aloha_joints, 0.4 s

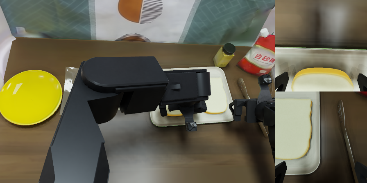R joints -3 27 3 -109 -26 -9 78, 402 -307 81, 52 2 -85, 4 -100 0, 99. L joints 71 8 -103 66 -41 -71 32, 400 -91 32, -11 -1 -99, -8 100 0, 99. Camera 138 115 760, 42 -9 -90, -4 -100 8
[1.237, 0.133, -1.791, 1.145, -0.718, -1.243, 0.566, 0.99, -0.060, 0.474, 0.049, -1.909, -0.449, -0.158, 1.361, 0.99]

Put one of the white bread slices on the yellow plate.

[1.238, 0.148, -1.839, 1.067, -0.745, -1.172, 0.629, 1.00, -0.060, 0.474, 0.049, -1.909, -0.449, -0.158, 1.361, 0.99]
